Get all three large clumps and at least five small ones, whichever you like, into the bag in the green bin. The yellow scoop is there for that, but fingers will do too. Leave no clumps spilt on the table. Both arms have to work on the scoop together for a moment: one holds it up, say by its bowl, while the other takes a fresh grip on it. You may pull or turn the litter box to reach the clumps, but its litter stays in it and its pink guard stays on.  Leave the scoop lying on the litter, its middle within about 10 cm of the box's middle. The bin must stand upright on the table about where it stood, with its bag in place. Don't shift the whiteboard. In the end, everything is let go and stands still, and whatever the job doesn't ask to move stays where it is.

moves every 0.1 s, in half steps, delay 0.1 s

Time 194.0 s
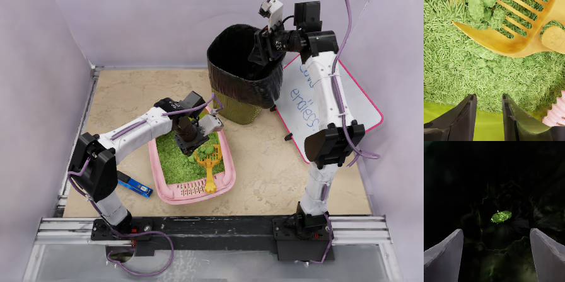C561 R534651416435548558567501574059 L480707352522597510551497414025

L487464485504474507500
L496466493506488501500
L500466498507496498500
L502466500507498496500
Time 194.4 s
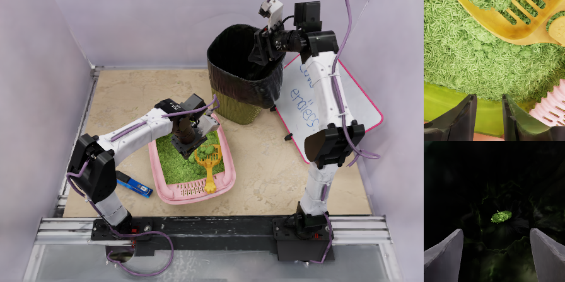C561 R534651416435548558567501574059 L477707349515598510563498422025

L504466501509500496500
L504468501507502496500
L504478501505502497500
L502492500
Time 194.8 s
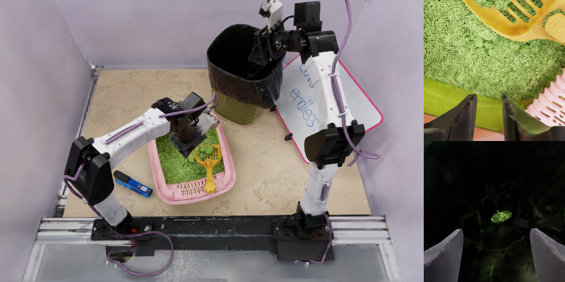C561 R534651416435548558567501574059 L478703349517598513564500423025

hold
L499506498
L500506500
L500506500
